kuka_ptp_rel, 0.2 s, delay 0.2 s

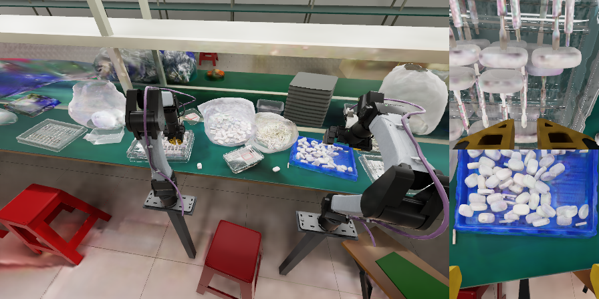R joints -9 59 63 -65 -1 -1, 238 -347 208, 47 -7 -88, -14 -99 0, 92. L joints 11 97 68 -62 0 0, 284 366 75, -2 0 -100, 19 -98 0, 12. Camera -344 25 692, 70 11 -70, 15 -99 0

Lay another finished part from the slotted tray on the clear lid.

R: GRIP(92.5)
L: PTP_REL {A1 0.05, A2 0.34, A3 -0.95, A4 1.32, A5 -0.08, A6 0.23}
L: GRIP(10.8)
